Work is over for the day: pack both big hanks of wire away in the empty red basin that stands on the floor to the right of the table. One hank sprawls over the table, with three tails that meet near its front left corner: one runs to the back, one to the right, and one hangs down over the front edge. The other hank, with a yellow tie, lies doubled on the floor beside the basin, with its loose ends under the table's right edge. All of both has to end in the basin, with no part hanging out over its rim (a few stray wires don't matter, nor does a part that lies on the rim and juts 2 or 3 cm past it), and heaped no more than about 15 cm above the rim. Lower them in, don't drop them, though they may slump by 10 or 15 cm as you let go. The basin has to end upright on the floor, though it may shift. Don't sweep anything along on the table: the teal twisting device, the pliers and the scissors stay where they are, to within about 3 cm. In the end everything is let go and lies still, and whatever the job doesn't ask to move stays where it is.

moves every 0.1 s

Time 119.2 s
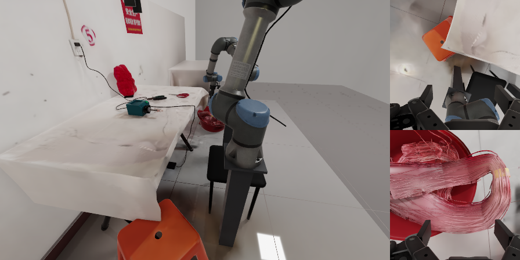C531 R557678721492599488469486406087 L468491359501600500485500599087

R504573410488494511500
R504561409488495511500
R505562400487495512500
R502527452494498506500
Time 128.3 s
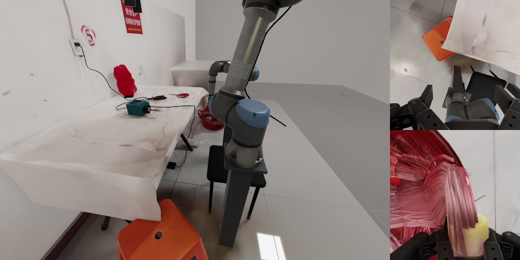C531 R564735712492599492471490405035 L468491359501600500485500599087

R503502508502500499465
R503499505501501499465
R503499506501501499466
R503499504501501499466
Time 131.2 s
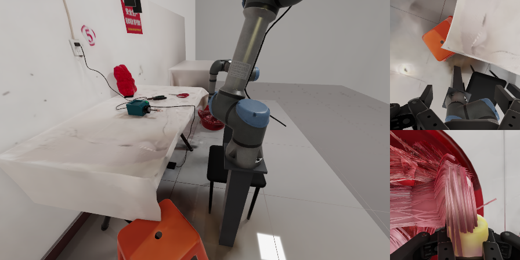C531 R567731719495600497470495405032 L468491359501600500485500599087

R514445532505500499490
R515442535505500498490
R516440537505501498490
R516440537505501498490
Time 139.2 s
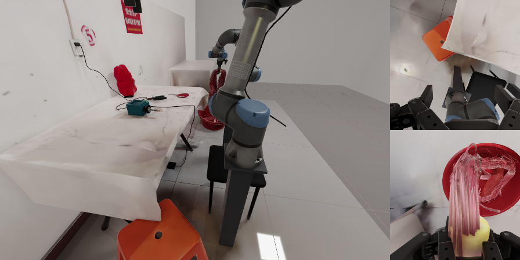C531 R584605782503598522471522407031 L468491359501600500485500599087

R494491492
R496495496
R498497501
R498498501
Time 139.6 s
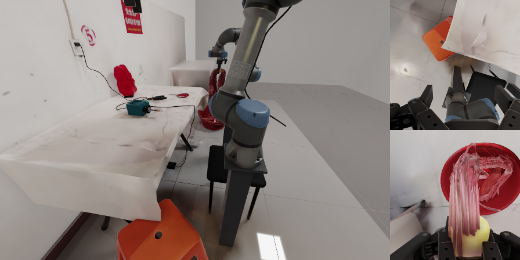C531 R582603780502598521471521407031 L468491359501600500485500599087

R498498501
R499498501
R499498501
hold
hold
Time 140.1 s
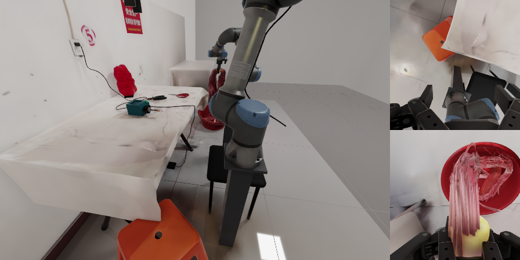C531 R582603780502598521471521407031 L468491359501600500485500599087

hold
hold
hold
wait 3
R500506502501501499490
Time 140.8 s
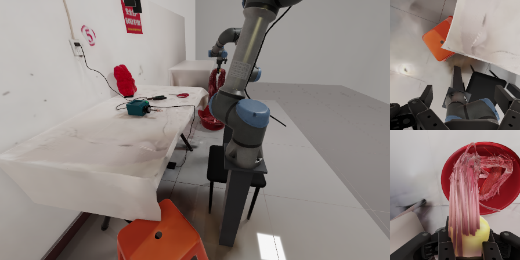C531 R582603780502598522471521407031 L468491359501600500485500599087

R500512503503501499490
R501517505505500498490
R501517501503500499490
R501516503503500498490
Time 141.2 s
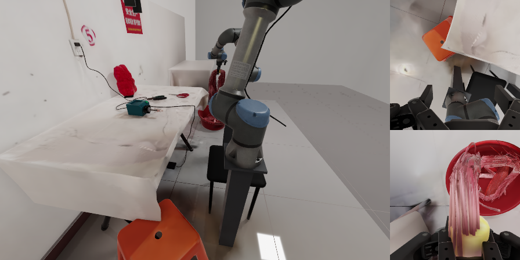C531 R582606782503596527471526408031 L468491359501600500485500599087

R501517503503500499490
R502521505504500498490
R502521504504500498490
R503521505504500498490
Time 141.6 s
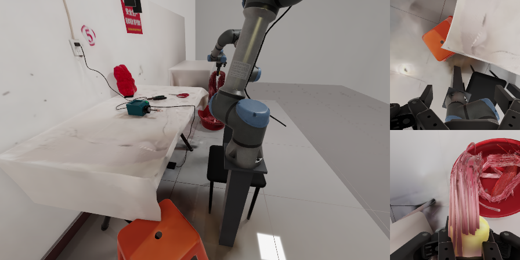C531 R582611784505595532471532410031 L468491359501600500485500599087

R502521503503500498490
R503521504502500499490
R504521504502501499490
R504521506502500499490
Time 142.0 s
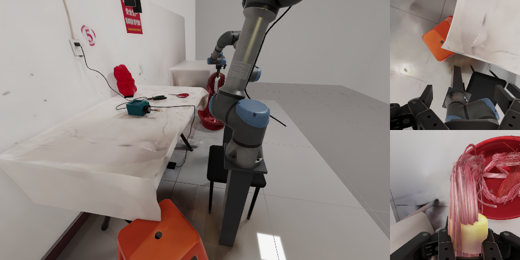C531 R582616786505593535472535411031 L468491359501600500485500599087

R505520507503500498490
R505520506502500498490
R504521506502500498490
R504523505502500499490
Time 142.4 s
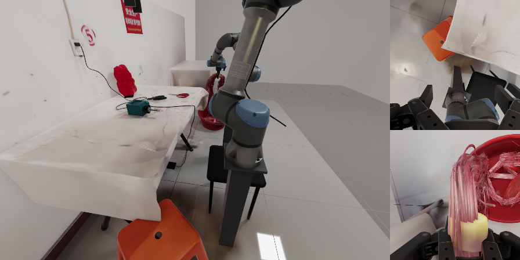C531 R583621790507591540472540413031 L468491359501600500485500599087

R503521503
R504519503501500499490
R505519504501501498490
R506520507502501498490
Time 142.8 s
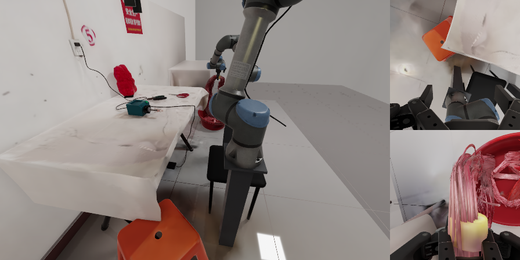C531 R584626792508590543472543414031 L468491359501600500485500599087

R505521506502500499490
R505522505502500499490
R506522505
R506521506502500498490
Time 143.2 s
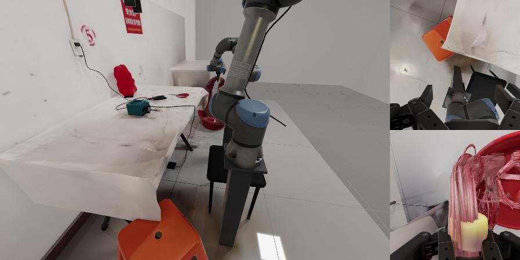C531 R585630795509589546473546416031 L468491359501600500485500599087

R505518505
R505518504502500498490
R505519505
R506521505502501499490
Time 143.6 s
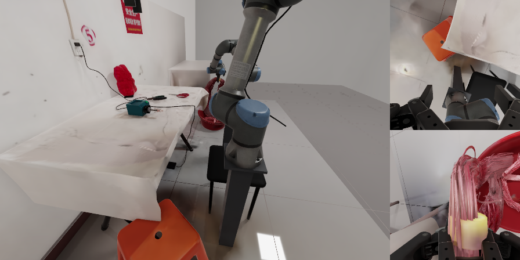C531 R586635798510587548473549417031 L468491359501600500485500599087

R505522505502500499490
R506523504
R505523504501500498490
R506525503501500498490
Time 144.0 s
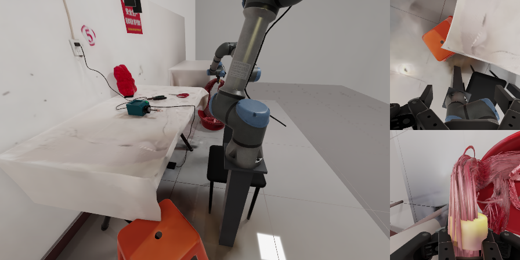C531 R587639801511585552474553419031 L468491359501600500485500599087

R505523501
R504522502501500499490
R505522503
R505524504501500499490
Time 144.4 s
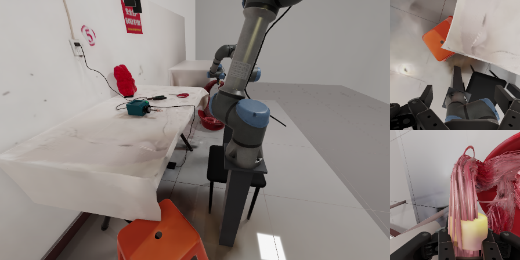C531 R588644803512583555474556421031 L468491359501600500485500599087

R506524504501500499490
R506524503502500498490
R506524503
R505523502501500498490
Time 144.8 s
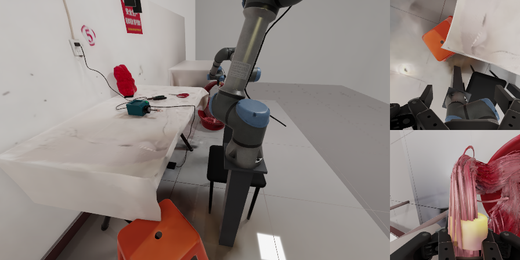C531 R589649807513581558475559423031 L468491359501600500485500599087

R504520500
R504520499
R504519500500500499490
R504520500
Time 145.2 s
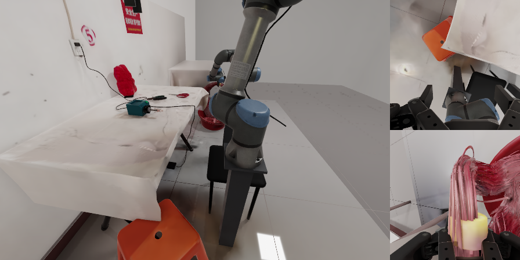C531 R590652808513580559475560424031 L468491359501600500485500599087

R504519499
R503518499499500499490
R503518498
R503518498500500499490
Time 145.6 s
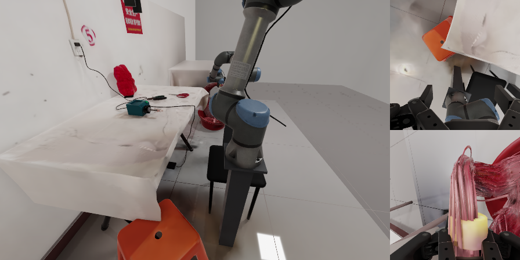C531 R590655810514578561476562425031 L468491359501600500485500599087

R503517497
R503516497
R503515497
R503515497499500499490
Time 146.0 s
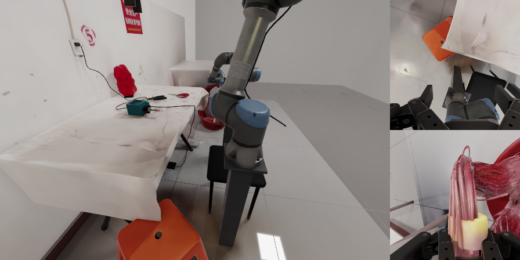C531 R591657811514577562476563426031 L468491359501600500485500599087

R503514496
R503514496
R502513496
R502513496
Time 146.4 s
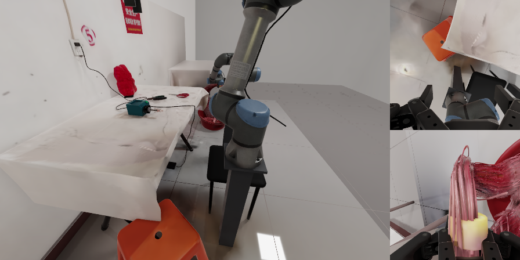C531 R591658811514577562476564427031 L468491359501600500485500599087

R502513496
R502514496499500499490
R502514496
R502514496
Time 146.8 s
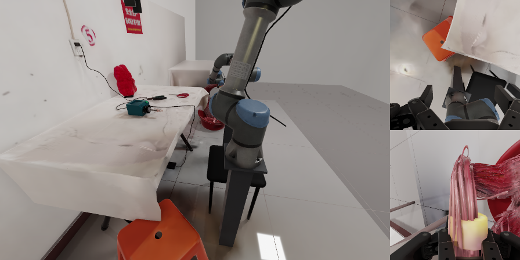C531 R591658812515576563476564427031 L468491359501600500485500599087

R502513496
R502513496
R502514496
R502514496499500500490
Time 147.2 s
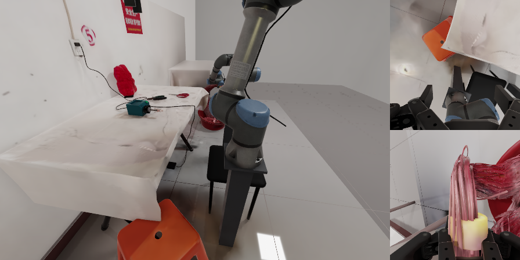C531 R591659812515576563476565427031 L468491359501600500485500599087

R502514496
R502513495
R502512495
R502512495
R502512495
R502511495
R501511495
R501511495
R501511495
R501511494
R502516492500500499490
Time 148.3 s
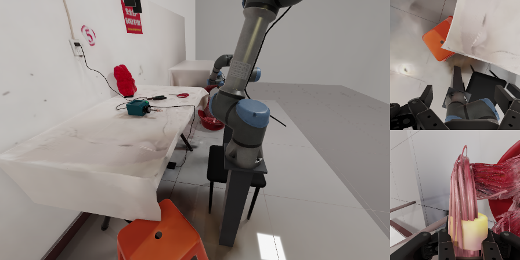C531 R592660813515576563476565428031 L468491359501600500485500599087

R503521489502499498490
R503526487503499498490
R502525487
R502525487501500498490
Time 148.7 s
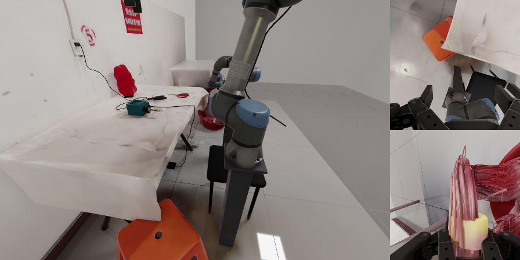C531 R592664811515572567477569431031 L468491359501600500485500599087

R502525487501500498490
R502528486502499498490
R502527486502499498490
R502527485502499498490
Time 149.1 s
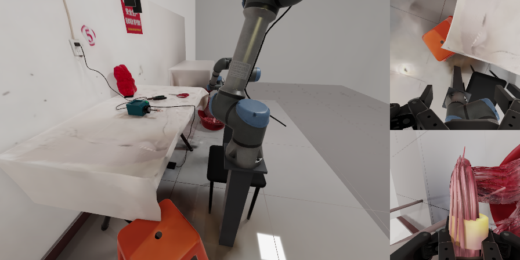C531 R593669808516568571479573435031 L468491359501600500485500599087

R502527485502500498490
R501525487501500499490
R501525486501499498490
R501524486501499498490
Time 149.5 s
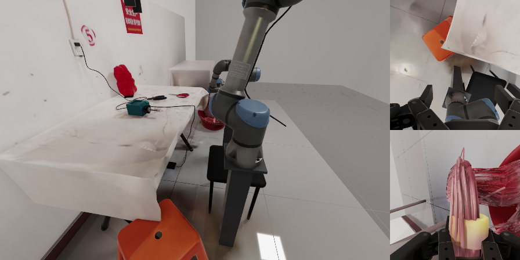C531 R593674805517565574480576438031 L468491359501600500485500599087

R501526484502499498490
R501526484502500498490
R501526484502499498490
R501525485502499498490
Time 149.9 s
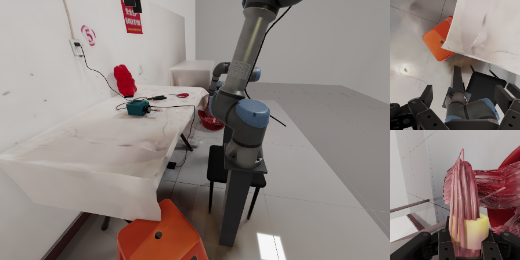C531 R594679802518561578482580442031 L468491359501600500485500599087

R501525485
R501524485502500499490
R501523484501500498490
R501524483502499498490
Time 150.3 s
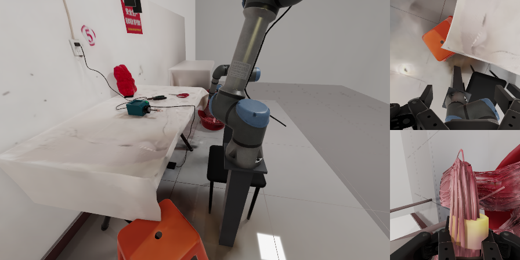C531 R594683799518557580482582445031 L468491359501600500485500599087

R500522484501499498490
R500524483501499499490
R500522484501500499490
R500522484502499498490
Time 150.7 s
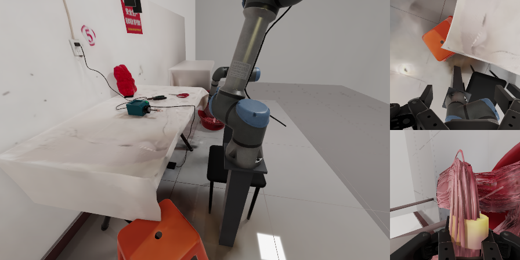C531 R594688795518554582484584448031 L468491359501600500485500599087

R501522484
R500522484502499498490
R501521483
R500521482501500499490
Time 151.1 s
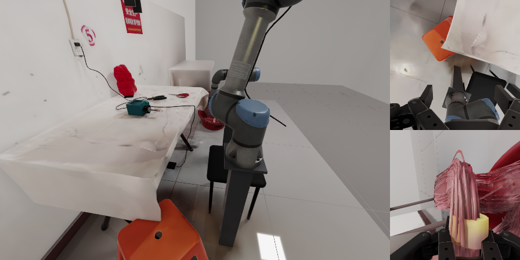C531 R594693791519550585485587452031 L468491359501600500485500599087

R500520482501500499490
R500521482
R500521482501499498490
R500520483
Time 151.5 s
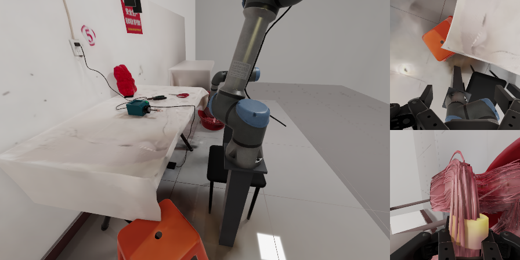C531 R593697786519547586486588455031 L468491359501600500485500599087

R500521482501499498490
R500520483
R500521482501500499490
R500520483
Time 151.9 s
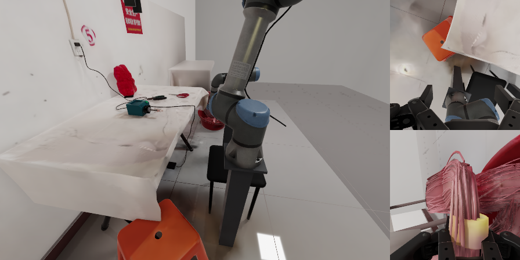C531 R593700783519545587487589457031 L468491359501600500485500599087

R500520482500500499490
R500519482500499499490
R500520482
R500520483500499498490
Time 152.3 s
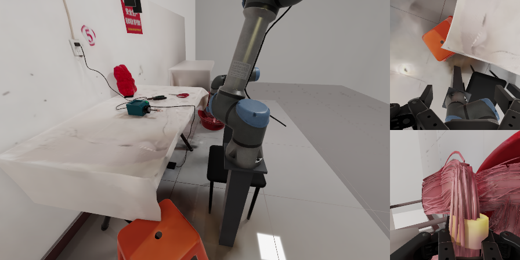C531 R592705778519543588488590459031 L468491359501600500485500599087

R500520483
R500519482500500498490
R500519482
R500519482500500499490
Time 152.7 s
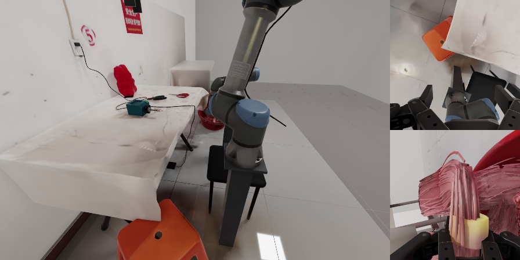C531 R592709774519541589489591460031 L468491359501600500485500599087

R500519483
R499519483
R499519483
R499519483499499500490
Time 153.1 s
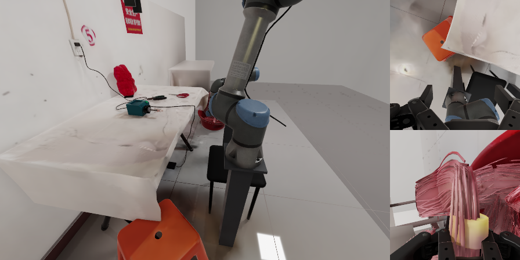C531 R591713770519540589489591461031 L468491359501600500485500599087

R500519483
R499519483
R498519483
R498519482
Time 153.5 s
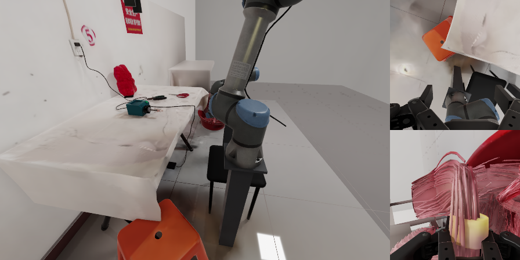C531 R590717765518540590489592461031 L468491359501600500485500599087

R499519482
R499519482
R499519483
R499519483498499499490
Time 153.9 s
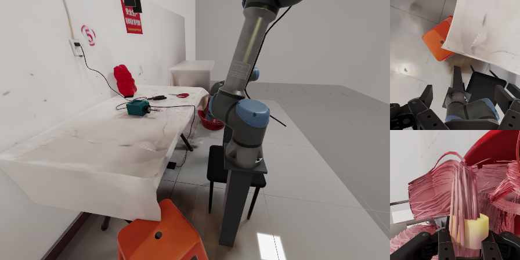C531 R589721760518540590489592461031 L468491359501600500485500599087

R499518483
R499518483
R499517485
R499515486
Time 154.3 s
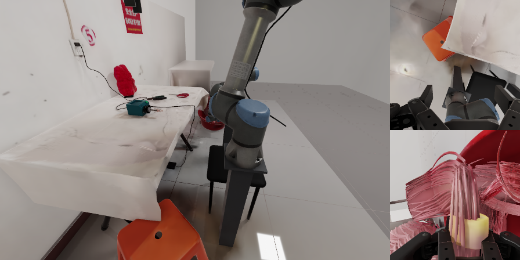C531 R589725756518541590490591461031 L468491359501600500485500599087

R500514487
R500513487
R500514487
R500512488499499499490
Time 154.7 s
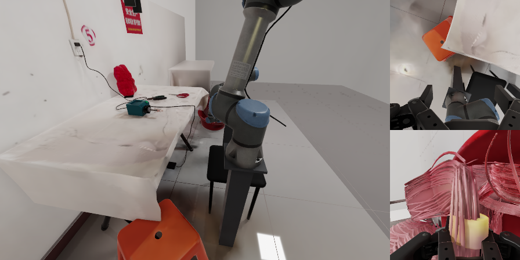C531 R588728754518541590490591461031 L468491359501600500485500599087

R500512489
R500511490
R500511491
R501510491
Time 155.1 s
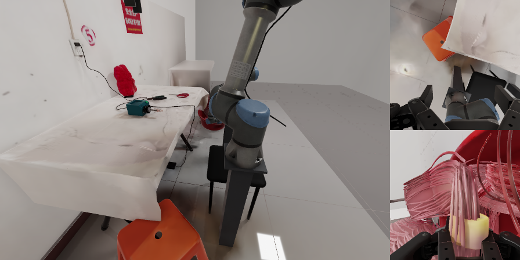C531 R588730752517540590490592461031 L468491359501600500485500599087

R501509492
R501508493
R501508493
R501508493
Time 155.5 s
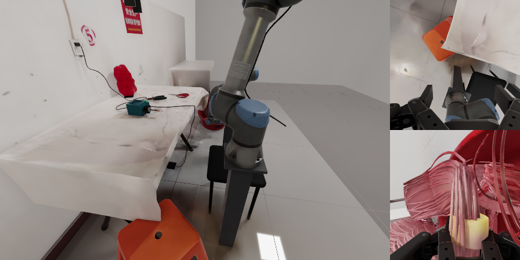C531 R587730751517540590490592461031 L468491359501600500485500599087

R501508492
R501508492
R501508492
R501508493
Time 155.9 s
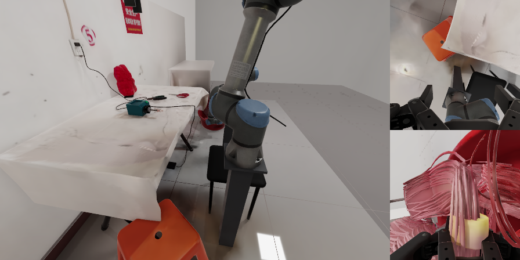C531 R587731750517540590490592461031 L468491359501600500485500599087

R501508493
R501508493498499500490
R501508493
R501508493
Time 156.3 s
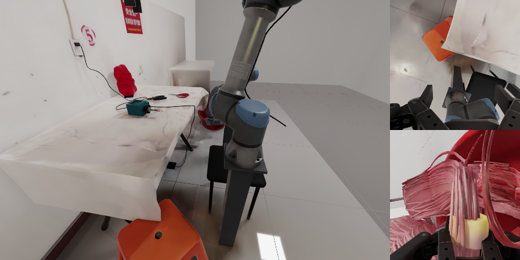C531 R587732749516541590490591460031 L468491359501600500485500599087

R501507494
R501507494
R501507493
R502507493
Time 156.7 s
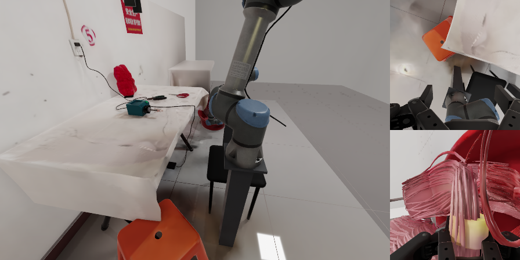C531 R587733749516541590490591460031 L468491359501600500485500599087

R502507494
R502507494
R502506495
R502506495
R502506495
